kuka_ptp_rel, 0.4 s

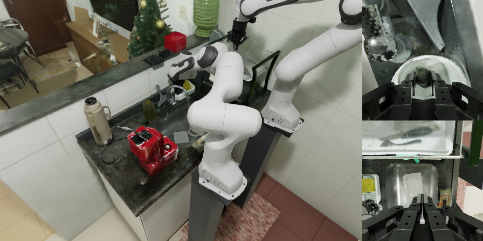R joints 4 -38 -6 -152 -4 115 46, 344 -285 438, 0 1 -100, -100 -1 0, 1. L joints -56 72 32 -73 -31 141 -141, 646 -94 47, 18 12 -98, 95 -28 14, 21. Camera -295 760 1007, 52 -49 -70, -69 -72 0

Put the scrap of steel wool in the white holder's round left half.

R: GRIP(0.2)
L: PTP_REL {A1 -0.30, A2 0.05, A3 0.32, A4 -0.09, A5 -0.40, A6 0.08, A7 -0.33}
L: GRIP(0.2)
